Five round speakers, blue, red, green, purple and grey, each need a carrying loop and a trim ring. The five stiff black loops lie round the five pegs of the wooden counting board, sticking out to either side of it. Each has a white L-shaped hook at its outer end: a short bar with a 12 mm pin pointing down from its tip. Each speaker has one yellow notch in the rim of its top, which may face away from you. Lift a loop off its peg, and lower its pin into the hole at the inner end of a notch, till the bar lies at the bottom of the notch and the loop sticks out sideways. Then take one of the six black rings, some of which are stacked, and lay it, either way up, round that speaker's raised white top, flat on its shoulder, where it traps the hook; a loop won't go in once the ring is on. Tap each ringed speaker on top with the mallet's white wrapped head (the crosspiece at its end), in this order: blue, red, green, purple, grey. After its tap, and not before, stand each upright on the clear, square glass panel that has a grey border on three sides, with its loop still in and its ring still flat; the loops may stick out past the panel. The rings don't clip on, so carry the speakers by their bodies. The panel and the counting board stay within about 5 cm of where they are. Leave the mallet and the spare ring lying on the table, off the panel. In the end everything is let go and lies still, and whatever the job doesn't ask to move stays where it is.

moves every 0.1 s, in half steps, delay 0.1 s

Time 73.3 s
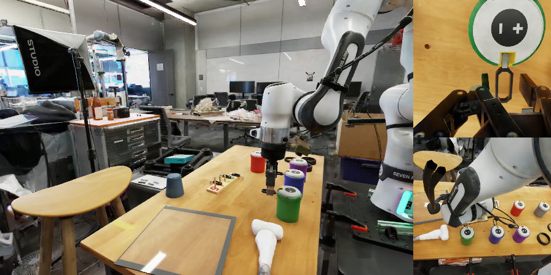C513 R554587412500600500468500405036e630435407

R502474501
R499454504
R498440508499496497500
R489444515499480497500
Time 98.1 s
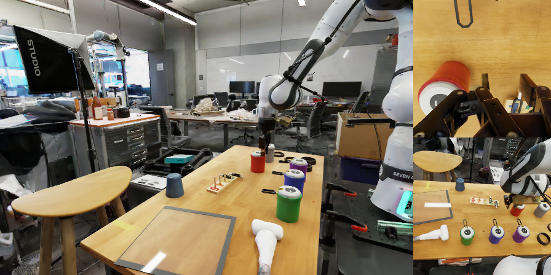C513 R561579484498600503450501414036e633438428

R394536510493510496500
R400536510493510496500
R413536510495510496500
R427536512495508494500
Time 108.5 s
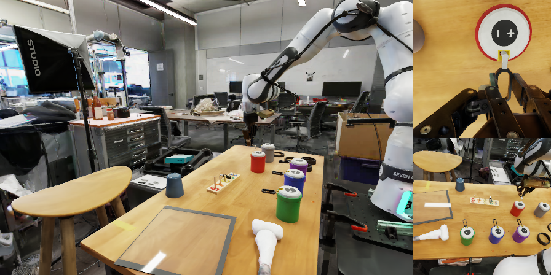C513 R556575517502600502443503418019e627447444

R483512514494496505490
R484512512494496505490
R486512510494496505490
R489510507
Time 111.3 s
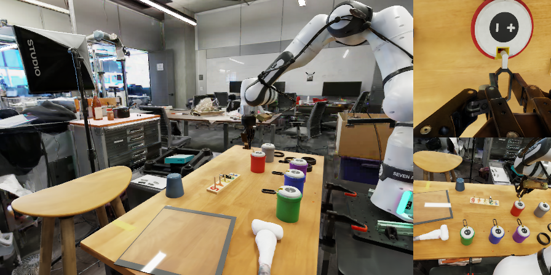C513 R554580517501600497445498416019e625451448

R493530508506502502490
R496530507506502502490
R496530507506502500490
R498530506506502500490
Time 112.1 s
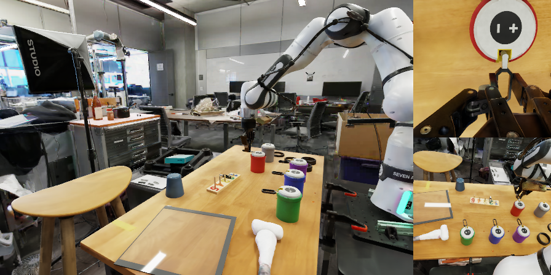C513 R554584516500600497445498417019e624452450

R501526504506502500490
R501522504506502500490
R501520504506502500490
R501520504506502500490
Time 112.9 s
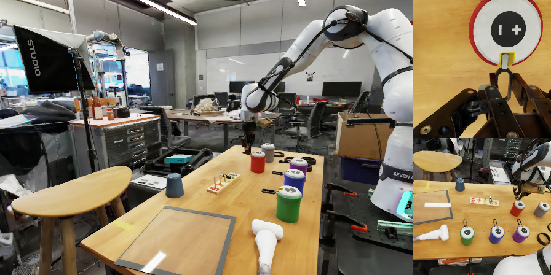C513 R554587516499600499444499417019e623453450

R501500504
R501498504
hold
hold
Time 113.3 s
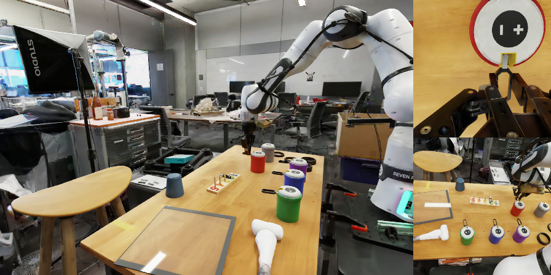C513 R554587517500600500444500417019e623453450

hold
R499498502500500500518
R499498502500500500518
R499498502500500500518
R498498499500500500509
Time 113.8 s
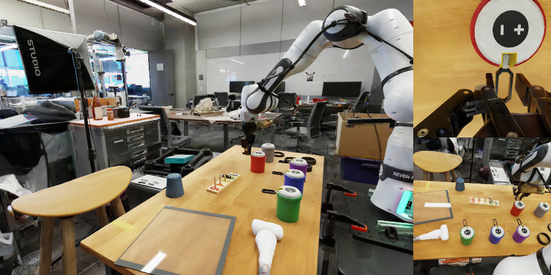C513 R554587517500600500444500417036e623453450

hold
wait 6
R500486500
R500476500
R495452494
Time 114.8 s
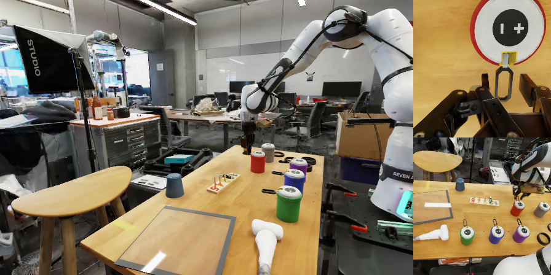C513 R553586518499600501444500417036e623452449

R493432487
R475438461
R457452438
R451470428494502498500
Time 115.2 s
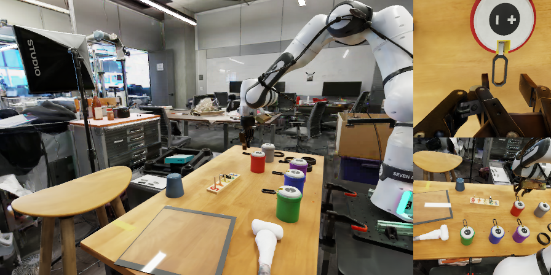C513 R549578515499600503444502417036e623450446

R449494421494502498500
R449510421494502498500
R453520422495502496500
R451528422495504496500
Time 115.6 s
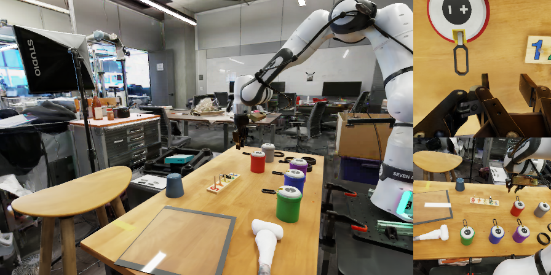C513 R539577504499600502444501417036e620449442

R449534423495504496500
R448538427
R449538436
R452534447
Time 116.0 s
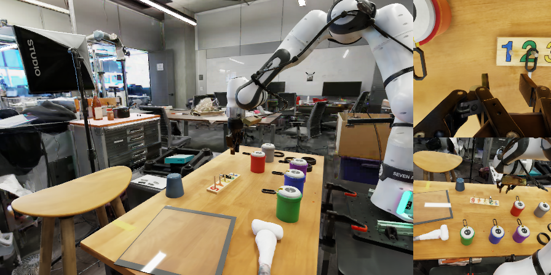C513 R533581493500600501443501418036e617450441

R456530461
R461528471
R469522480
R473522485
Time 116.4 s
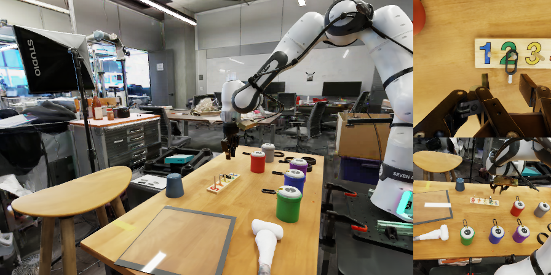C513 R527584487501600501443501418036e613452440

R478522489
R480524490
R480524490
R480524490
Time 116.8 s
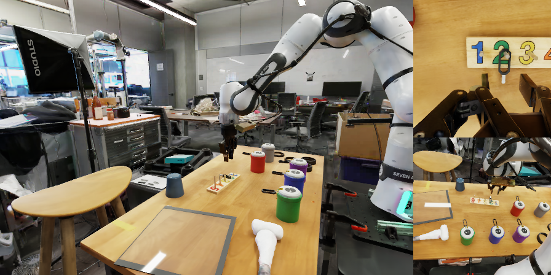C513 R525585485501600501443501418036e612453440

R480522490
R482520492
R485516495
R490514499
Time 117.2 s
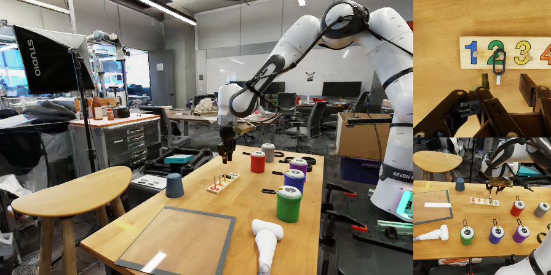C513 R524587483501600500443501418036e611454440

R491512501
R493512502
R493510502
R496508501
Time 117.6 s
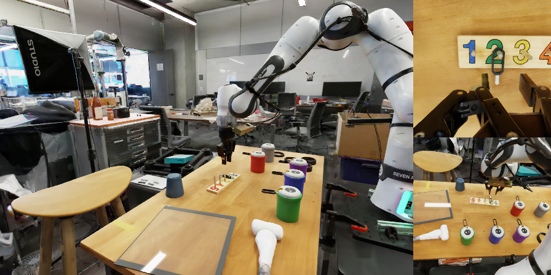C513 R523588483501600500443501418036e610455441

R498504499
hold
hold
hold
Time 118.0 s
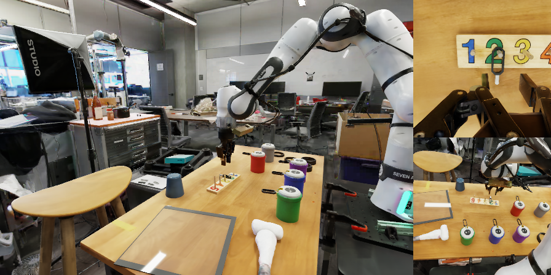C513 R522589483500600500443500418036e610456441

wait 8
R501510498
R500522500
R500538500
R500552500
R500558500
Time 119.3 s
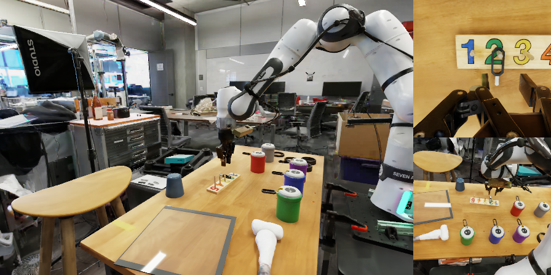C513 R523592483500600500443500418036e609457442

R499556502
R500544506
R499534508
R497526510
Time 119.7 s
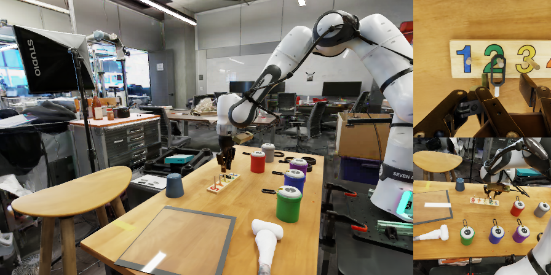C513 R523598482500600499443499418036e607460444

R497522510
R495522509
R495524509
R494526511
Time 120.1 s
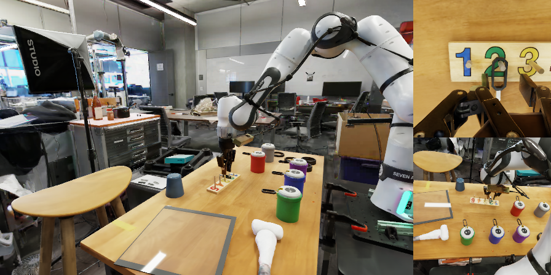C513 R523600482500600499443499418036e606461445

R494526511
R494526511
R494522511
R495516509
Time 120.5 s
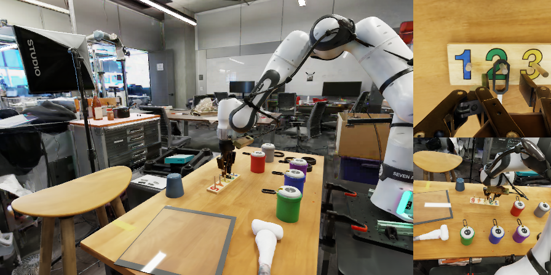C513 R523603482500600499443499418036e606462445

R495512509
R495510509
R495508509
R495508509
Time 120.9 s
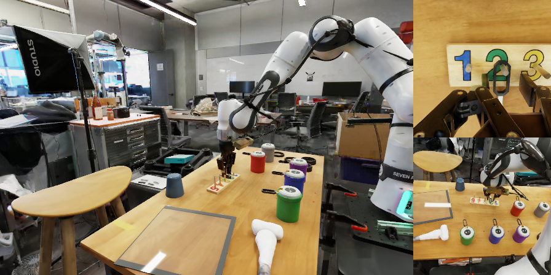C513 R523603483500600499443499418036e605463445

R494508506
R494506505
R497504503
hold
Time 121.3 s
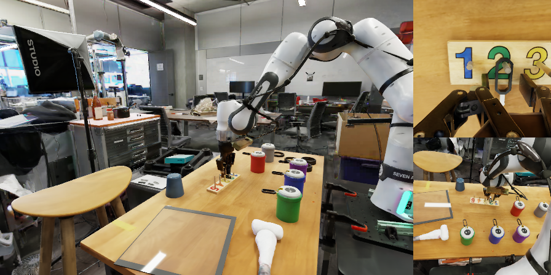C513 R522604483500600500443500418036e604463445

hold
hold
hold
hold
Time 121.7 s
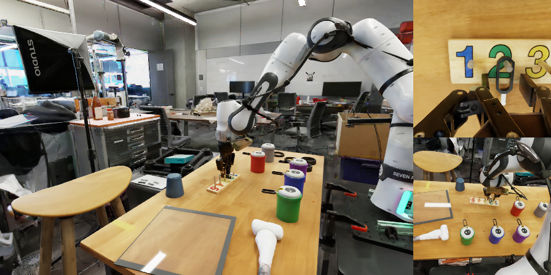C513 R522604484500600500443500418036e604464445

hold
R501498498499502502463
R501498498499502502463
R501500496500502500467
R503500497500502500477
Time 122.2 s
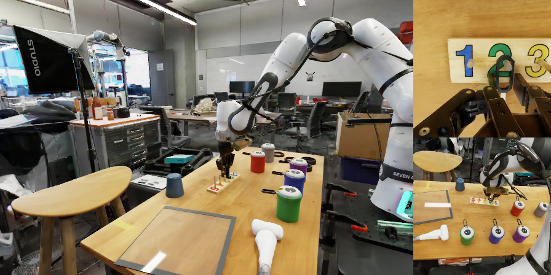C513 R522604484500600500442500418019e604464445

R503500497500500500480
R503500497500500500480
R503500497500500500480
R503500497
R503500497
R503500497
R503500497
R508488494
R511476491
R516446488
R516416488
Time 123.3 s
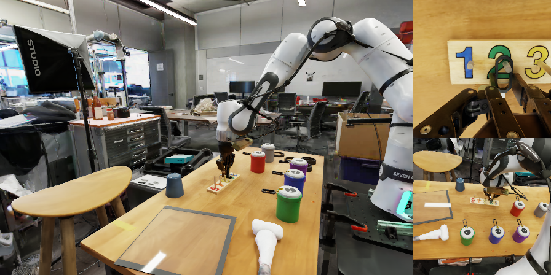C513 R523603483500600501442501418019e605462444

R514394490
R514384488
R518398489497514497490
R519416491494526498490
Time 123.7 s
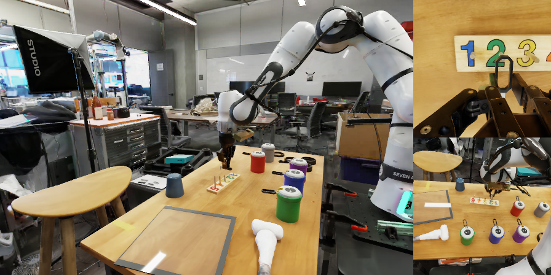C513 R523588483499600502439501421019e610455440

R525436500494540498490
R530448505495548496490
R537458516495552496490
R540464521497554497490
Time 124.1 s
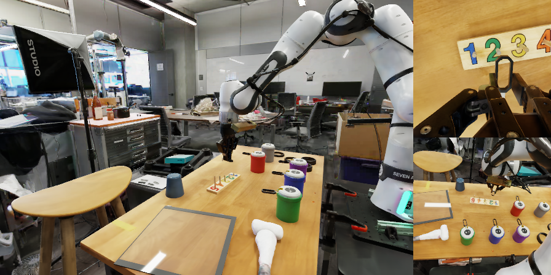C513 R526582485499600501422500438019e613451437

R541468523497554497490
R541472523497554497490
R541474522497556497490
R540474521497556497490
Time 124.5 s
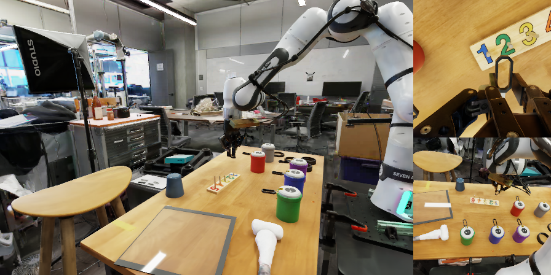C513 R531580491499600502407500462019e615449436

R540474519496556499490
R538474518494554498490
R538474518494554498490
R538476518497554497490
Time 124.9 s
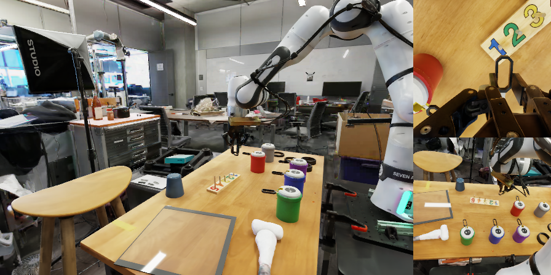C513 R535578495499600502401499486019e617448436

R538476518497556497490
R537476516497556497490
R537476516494556498490
R536476518494554498490
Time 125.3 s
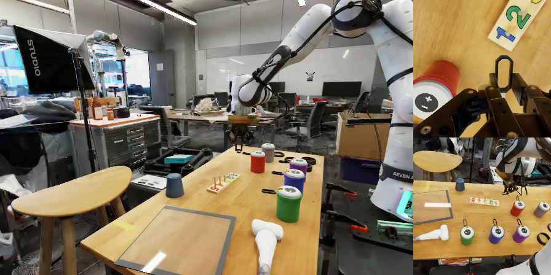C513 R540576500499600502401499516019e618447435

R536476518494554498490
R536478518496554499490
R535478515496554499490
R535480515494554498490
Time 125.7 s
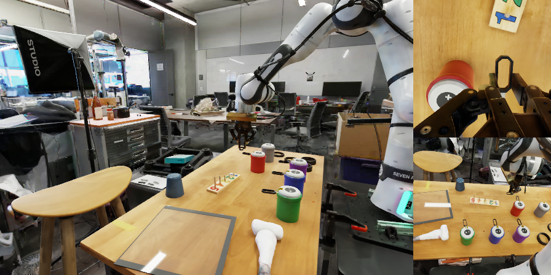C513 R546575505499600502410498543019e620446435

R535482515494556498490
R534482517494556498490
R534484517496556499490
R534484517496554501490
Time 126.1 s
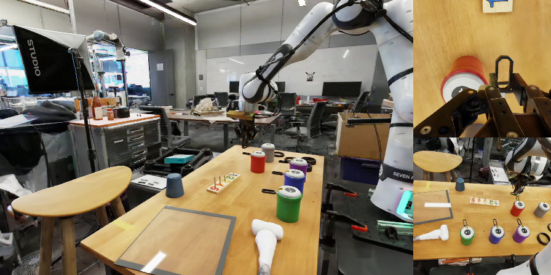C513 R551574510500600502426498567019e621446435

R534486517494554500490
R533486517494554500490
R533486517494554500490
R531486516494554500490
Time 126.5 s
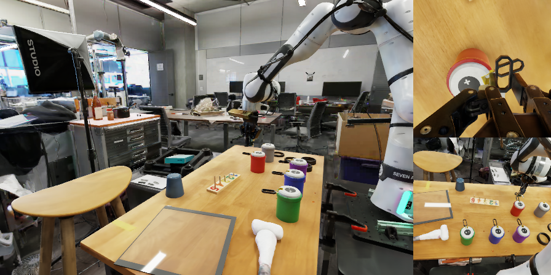C513 R556574514500600502448498585019e621445436

R531486516496554501490
R530486518496554501490
R530488518494556500490
R530488518494556500490
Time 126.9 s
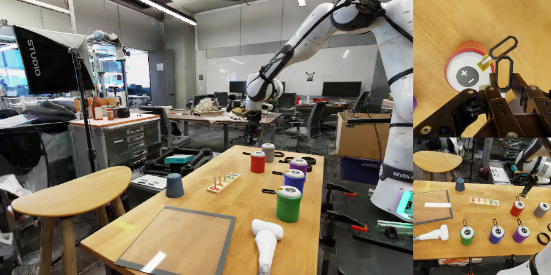C513 R562573519500600502474497597019e622445437

R528488517494554500490
R527488519494554500490
R525490520494554500490
R524490522494554500490
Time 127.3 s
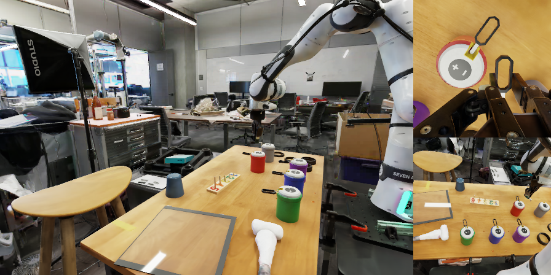C513 R567573523500600502503498600019e623445437

R524490524496554501490
R521492526496554501490
R519492525494552500490
R514494521494546500490
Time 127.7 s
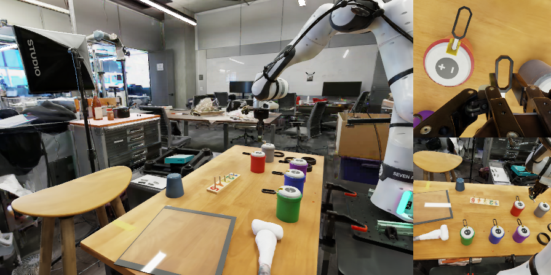C513 R573572527500600502531498595019e623445438

R509494519494538498490
R500496515494524498490
R496496513496520499490
R495498515496520501490
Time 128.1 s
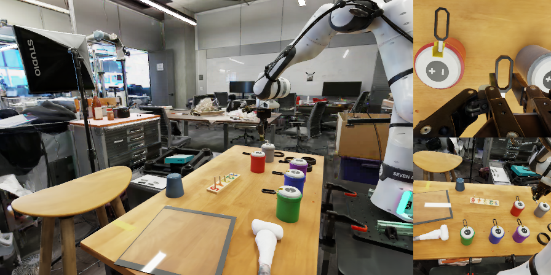C513 R576572529500600502547498588019e624445438

R496498518496522501490
R500496519496522501490
R498496518496520501490
R493496515494514498490
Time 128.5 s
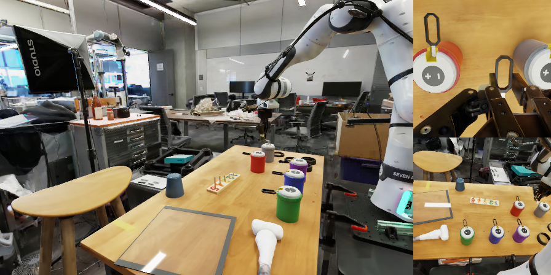C513 R578572531500600502556498583019e624445438

R488498511494508498490e480512504
R485498508
R484498505
R486498506
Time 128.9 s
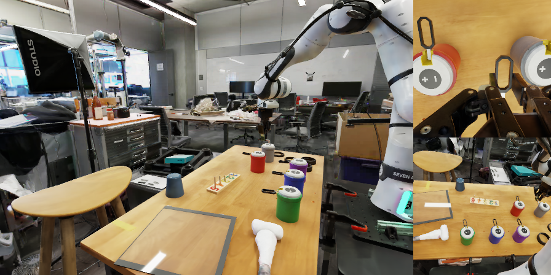C513 R578572531500600502559498581019e623446438

R486496506
R489496507
R492498506
R497500503
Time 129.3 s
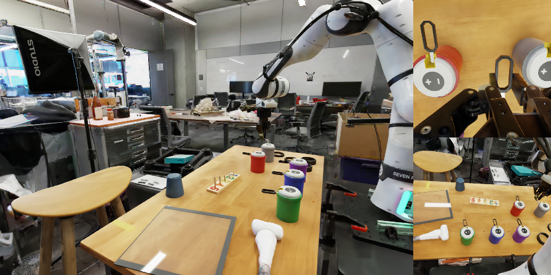C513 R577571532500600500559500580019e622447439

hold
hold
hold
hold
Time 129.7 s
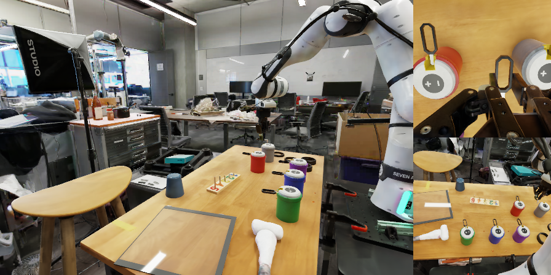C513 R576571533501600500559500580019e621447439

hold
R501502509
R502504520
R503508537
R505514550
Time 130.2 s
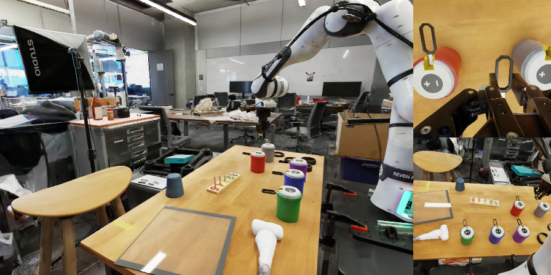C513 R577571534500600500559500581019e620448440

R507518559
R505520563
R505520564
R501520563
